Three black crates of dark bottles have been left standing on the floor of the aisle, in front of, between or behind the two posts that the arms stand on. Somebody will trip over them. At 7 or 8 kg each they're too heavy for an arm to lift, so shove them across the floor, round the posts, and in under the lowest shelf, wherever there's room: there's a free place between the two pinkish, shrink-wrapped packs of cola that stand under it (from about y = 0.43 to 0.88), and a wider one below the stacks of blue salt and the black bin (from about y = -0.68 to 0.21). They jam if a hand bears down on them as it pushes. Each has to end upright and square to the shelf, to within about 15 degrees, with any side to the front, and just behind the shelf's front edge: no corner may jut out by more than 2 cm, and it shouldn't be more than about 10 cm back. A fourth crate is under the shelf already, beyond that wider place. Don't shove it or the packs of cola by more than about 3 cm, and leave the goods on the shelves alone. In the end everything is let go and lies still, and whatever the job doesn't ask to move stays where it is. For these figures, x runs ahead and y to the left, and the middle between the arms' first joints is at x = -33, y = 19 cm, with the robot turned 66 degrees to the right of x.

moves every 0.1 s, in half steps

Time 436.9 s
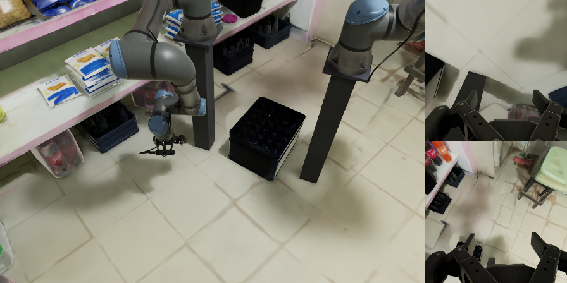C549 R671591593517590540593499463088 L446808516507590543400506505088

L557448511510518500500
L543460509506514501500
L525476506504508501500
L512490502
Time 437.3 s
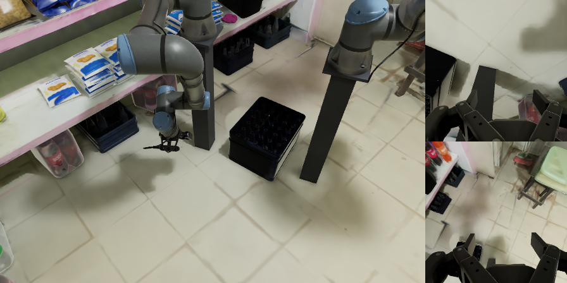C549 R671591593517590540593499463088 L453801517510588546401505513088

hold
hold
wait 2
L507504495500502500500
L527512482500506500500
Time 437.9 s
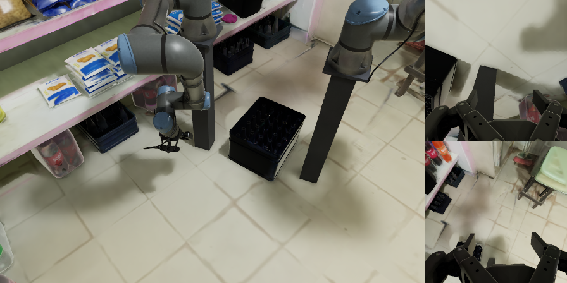C549 R671591593517590540593499463088 L454802516511588546401505514088

L554524464500512498500
L585534448500518498500
L612542441500524498500
L637546438504526499500
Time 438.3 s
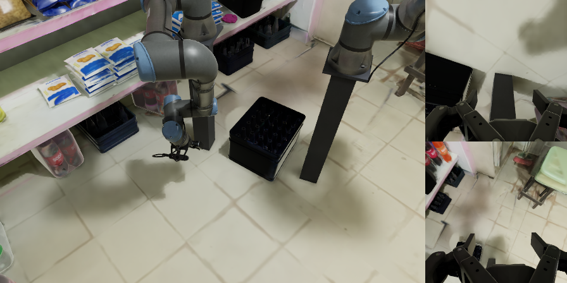C549 R671591593517590540593499463088 L467806508516588545403506523088

L657546443507528497500
L669544454511528496500
L675538469513528494500
L673534480517526495500
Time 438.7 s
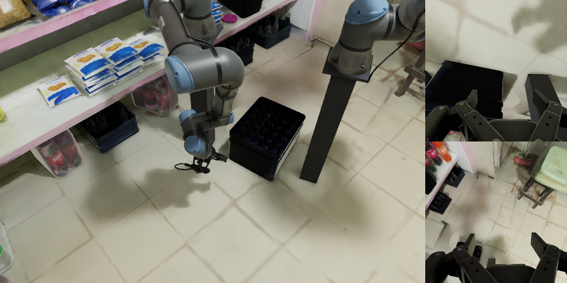C549 R671591593517590540593499463088 L500815498528584546410506542088

L665528495519524497500
L649522507520520499500
L625516515518516501500
L595510517516512500500
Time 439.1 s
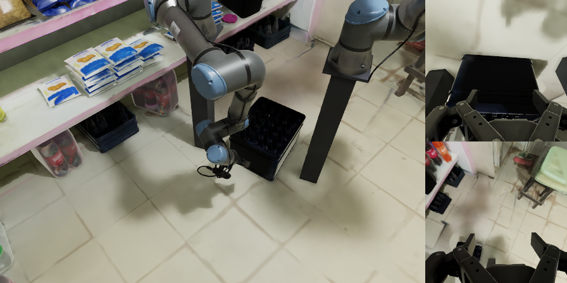C549 R671591593517590540593499463088 L526819499534578552415502553088

L557506513510506500500
L523504508
L503502505
hold
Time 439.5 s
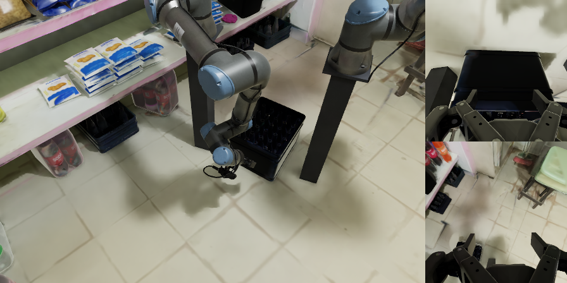C549 R671591593517590540593499463088 L531819500536576554416500555088

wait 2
L501512506
L504522513
L507530517
L507528517
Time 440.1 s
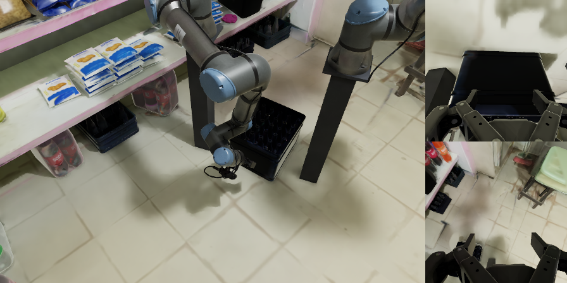C549 R671591593517590540593499463088 L532823502535576554416500555088

L508528515
L508528515
L507530517500502500500
L504520513
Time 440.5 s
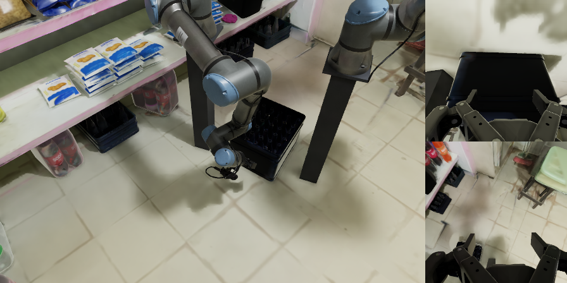C549 R671591593517590540593499463088 L534828505536576554417500555088

L504520511
L506520511
L508528515
L507528517
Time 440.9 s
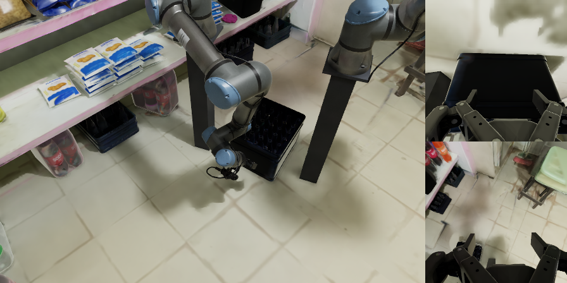C549 R671591593517590540593499463088 L535831507536577553417500556088

L507530517
L507530517
L507530517
L504518511
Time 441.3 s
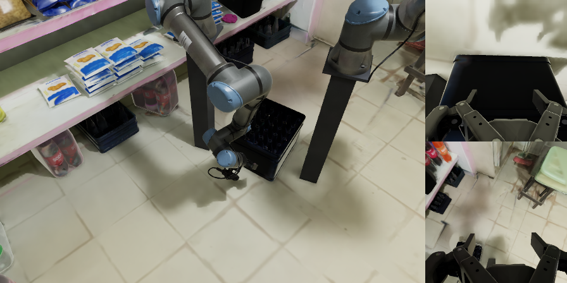C549 R671591593517590540593499463088 L536837510536577553417500556088

L504518511
L504520511
L508530515
L507530517
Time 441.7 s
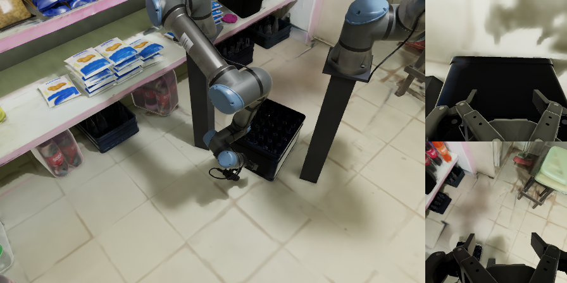C549 R671591593517590540593499463088 L537840511536577553417500556088

L507530517
L507528517
L508528515500502502500
L504518511
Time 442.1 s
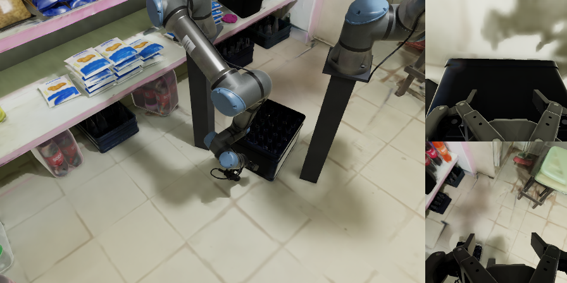C549 R671591593517590540593499463088 L538845515536577553417500556088

L504506511
L504496513
L507494519
L505494519
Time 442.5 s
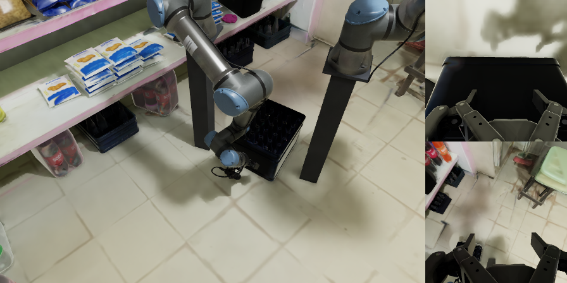C549 R671591593517590540593499463088 L540845517536577553417500556088

L507494519
L505494517
L507494517500498500500
L505494517
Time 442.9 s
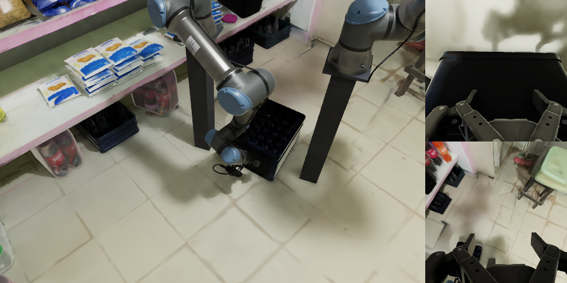C549 R671591593517590540593499463088 L541844520536577553417500556088

L504496513
L500500500
L500500500
L490506486
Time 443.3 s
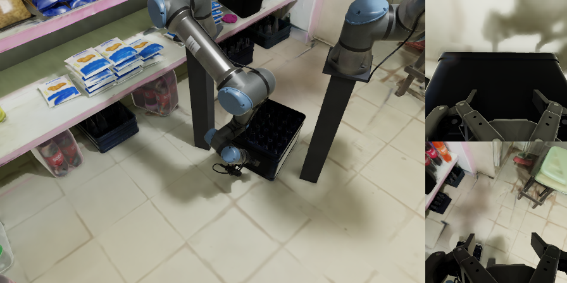C549 R671591593517590540593499463088 L540844520535577553417499556088

L496504487
L501498496
L509494509
L510492514
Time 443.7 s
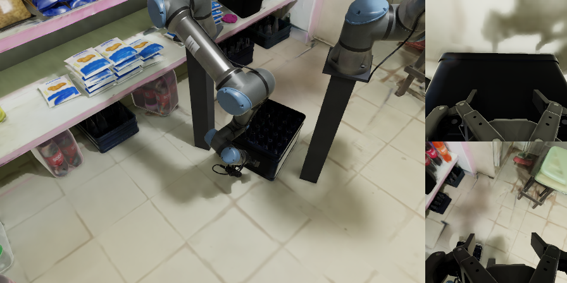C549 R671591593517590540593499463088 L540844520535577553417500556088

L510492516
L507492517
L509490520
L511490522
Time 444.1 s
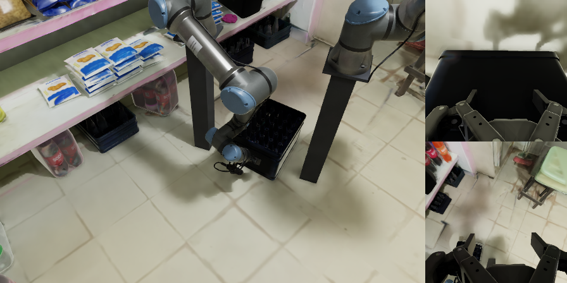C549 R671591593517590540593499463088 L541843521535577553417500556088

L500500500
L500500500
L488508484
L493504491
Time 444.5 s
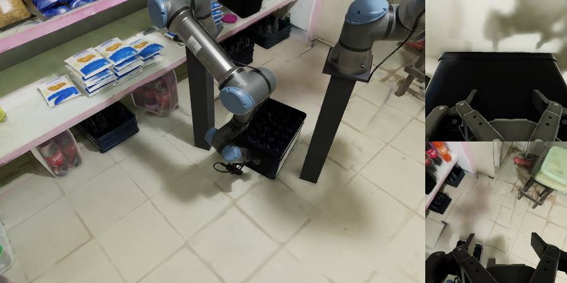C549 R671591593517590540593499463088 L541843521535577553417499556088

L497504491
hold
L504496503
L507494509
L510490516
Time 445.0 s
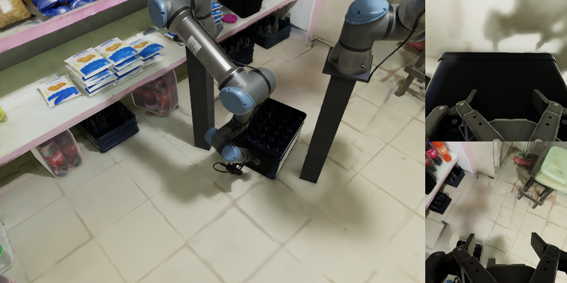C549 R671591593517590540593499463088 L541843522535577553417500556088

L510490514
L508490515
L510492514
L513490518
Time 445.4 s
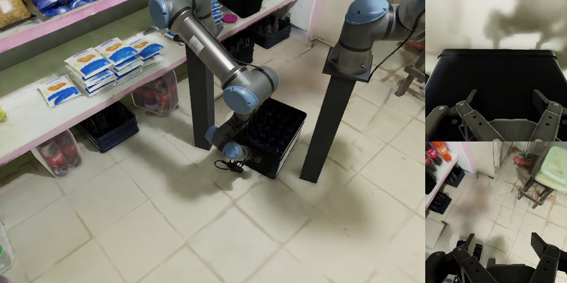C549 R671591593517590540593499463088 L542842523535577553417500556088

L500500500
L500500500
hold
L496502497
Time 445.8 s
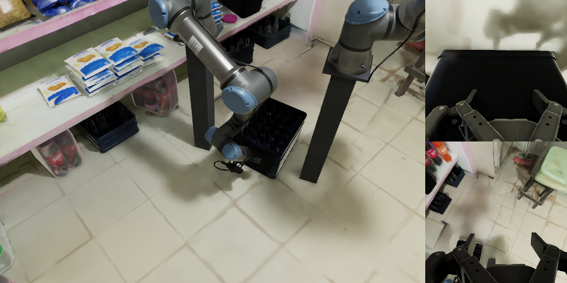C549 R671591593517590540593499463088 L542842523535577553417500556088

hold
hold
L503510496
L507520491
L512528488
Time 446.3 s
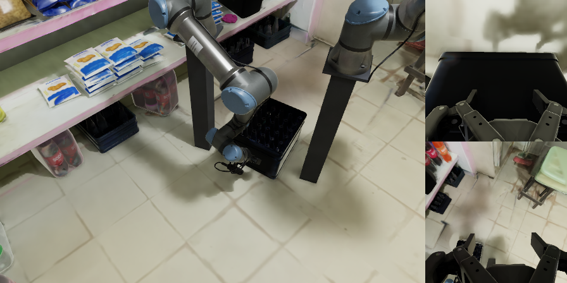C549 R671591593517590540593499463088 L543844522535577553417500556088

L510524489
L508510501
L507498509
L510490516
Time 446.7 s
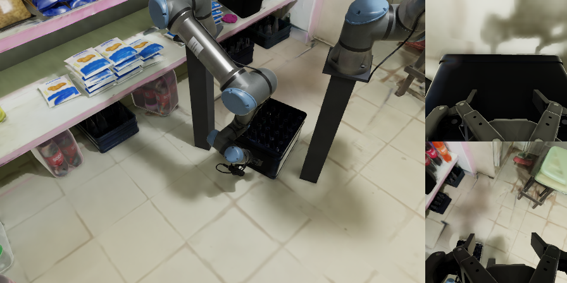C549 R671591593517590540593499463088 L544846522535577553417500556088

L510490516
L511490518
L513488520
L500500500
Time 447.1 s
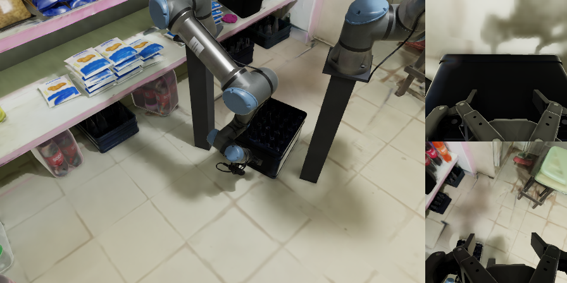C549 R671591593517590540593499463088 L545845524535577553417500556088

hold
L487512480
L494506487
L494504489
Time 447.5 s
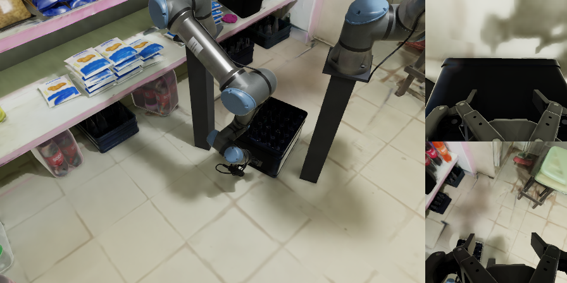C549 R671591593517590540593499463088 L543846522535577553417500556088

L503496507
L507494509500500498500
L510492514
L510490516
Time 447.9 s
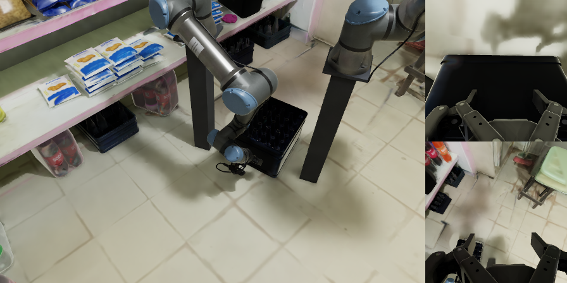C549 R671591593517590540593499463088 L545845523536577553417500556088

L509490518502498500500
L510490516
L510490514
L514488516
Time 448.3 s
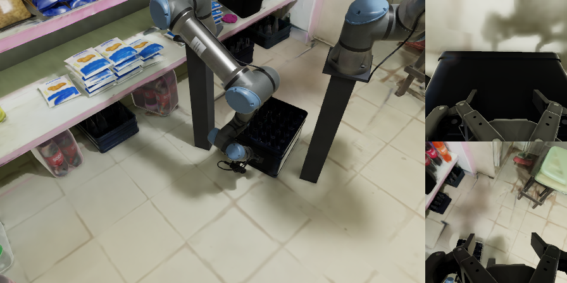C549 R671591593517590540593499463088 L545844525535577554417499555088

L512492514
L500500500
L500500500
L484508485
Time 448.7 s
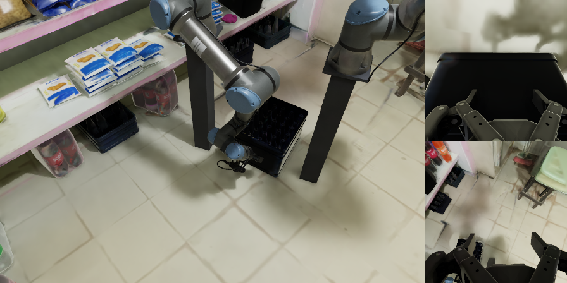C549 R671591593517590540593499463088 L545844526535577554416499555088

L496506489
L497502495
L500500500
L503496505498500502500
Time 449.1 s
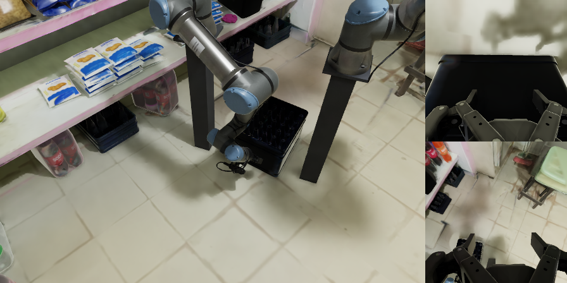C549 R671591593517590540593499463088 L544845525535576554416500555088

L507494509
L510490516
L512490514
L512490514
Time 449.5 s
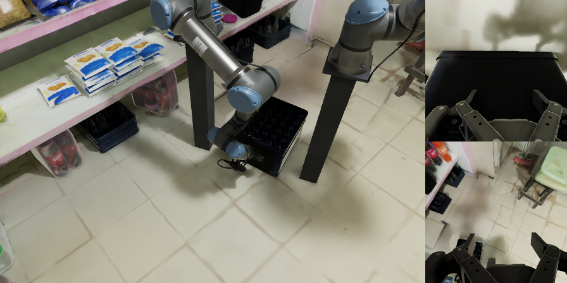C549 R671591593517590540593499463088 L545844527535577553416499555088

L512490514
L500500500
L500500500
L490508486
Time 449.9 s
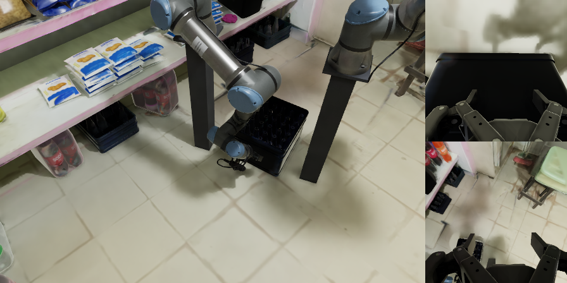C549 R671591593517590540593499463088 L545844527534577553416499555088

L499504492
L497502493
L507508493
L512516488
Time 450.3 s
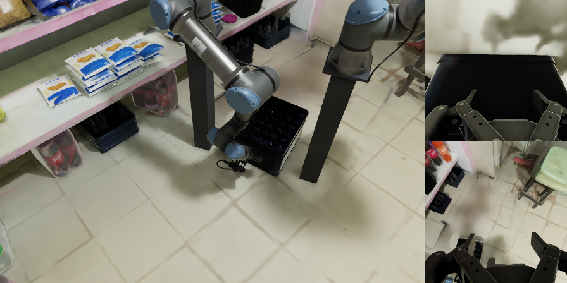C549 R671591593517590540593499463088 L545845526535577554416500555088

L517520484
L510508498
L509498507
L510492516
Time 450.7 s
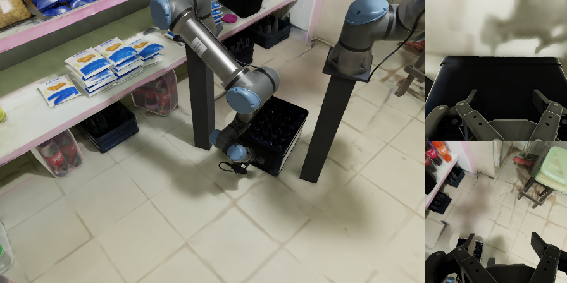C549 R671591593517590540593499463088 L547846525535577553416500555088

L512492516
L510490516500498500500
L508490515
L509488518
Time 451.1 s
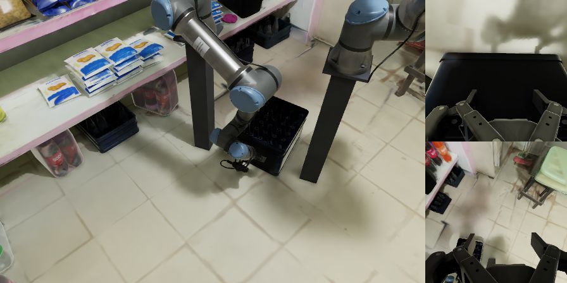C549 R671591593517590540593499463088 L548845527534578553416500554088

L513488520
L513488520
L500500500
L500500500500500500500
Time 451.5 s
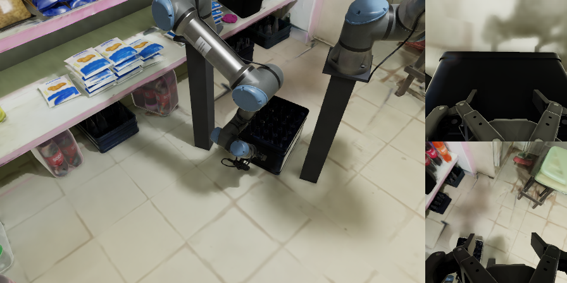C549 R671591593517590540593499463088 L549844529534578553416499554088

L489504490
L495502491
hold
L505496505500500498500
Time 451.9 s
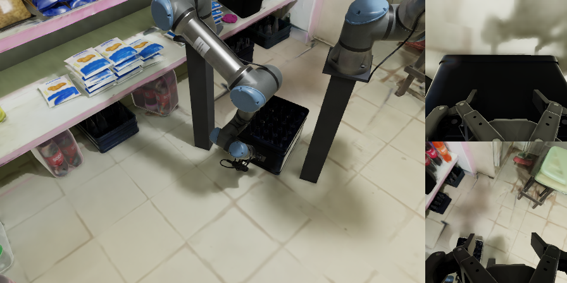C549 R671591593517590540593499463088 L548845528534578553416499554088

L509492509503500496500
L512490514
L508492515
L507492517500498500500
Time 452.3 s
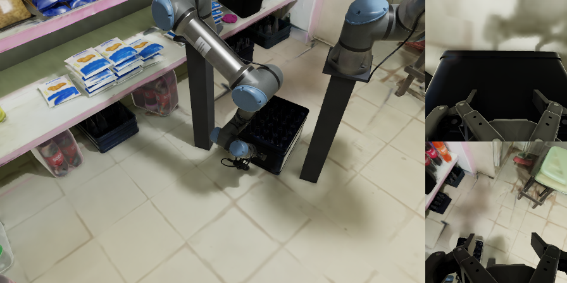C549 R671591593517590540593499463088 L549843529535577554416500554088

L500500500500500500500
L500500500
L490508486
L497504491
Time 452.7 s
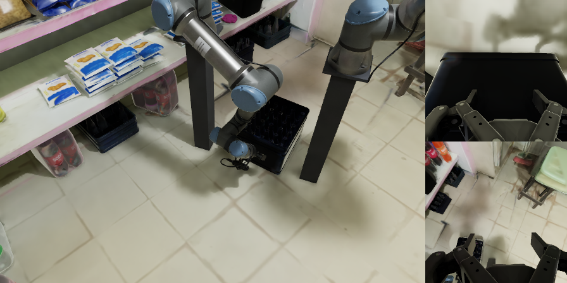C549 R671591593517590540593499463088 L548844528535577554416500554088

L495504493
hold
L503496505
L508494511502498500500
L510490516
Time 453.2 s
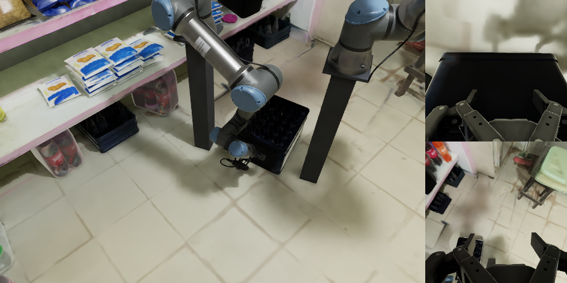C549 R671591593517590540593499463088 L548844529535577554416500554088

L512490514
L512490512
L512490512500498498500
L500500500500500500500
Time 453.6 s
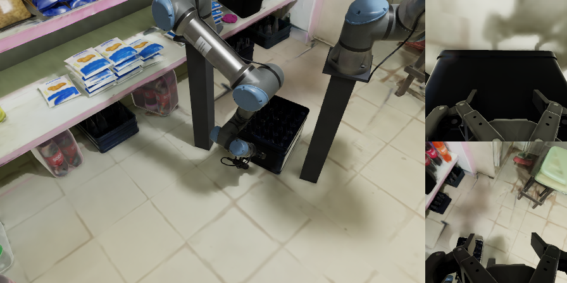C549 R671591593517590540593499463088 L549843531534577555415499553088

L500500500
L486508486
L493506491
L500514490
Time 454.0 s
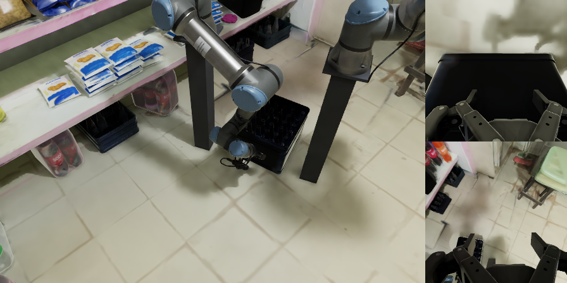C549 R671591593517590540593499463088 L548843529534577554416499554088

L507522491
L510528489500500498500
L508514499
L509500509
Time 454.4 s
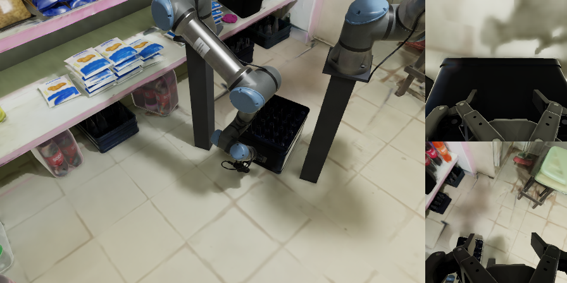C549 R671591593517590540593499463088 L550847529535576554416500554088

L508490515
L510490514500498500500
L510490514
L512490512
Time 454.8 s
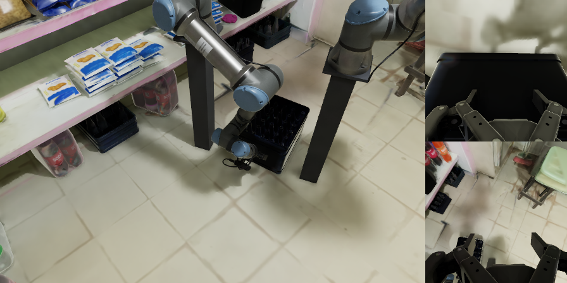C549 R671591593517590540593499463088 L551846531534577554415500553088

L514488514500498498500
L500500500500500500500
L500500500
L492508487
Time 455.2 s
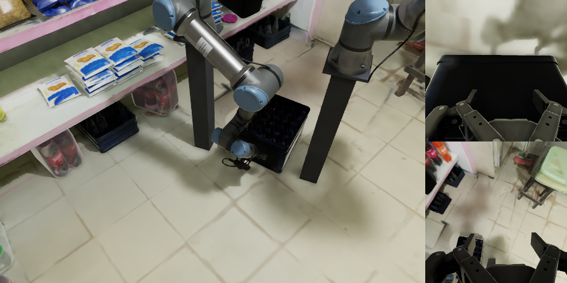C549 R671591593517590540593499463088 L550845531534577554415499553088

L499504494
L495504495
L503498507
L506494511
